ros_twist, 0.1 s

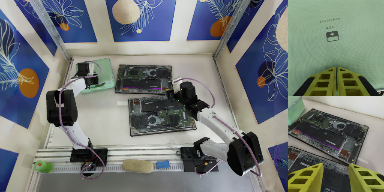R 326 -160 181, 78 35 -52, 41 -91 0, 34. L 474 329 99, 64 4 -76, 5 -100 -1, 0. Camera -164 -9 951, 50 0 -86, -2 -100 -1

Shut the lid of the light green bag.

right_twist: {linear: {x: 0.000, y: 0.000, z: 0.000}, angular: {x: 0.00, y: 0.00, z: 0.00}}
right_gripper: {position: 0.035}
left_twist: {linear: {x: 0.000, y: 0.000, z: 0.000}, angular: {x: 0.00, y: 0.00, z: 0.00}}
left_gripper: {position: 0.000}
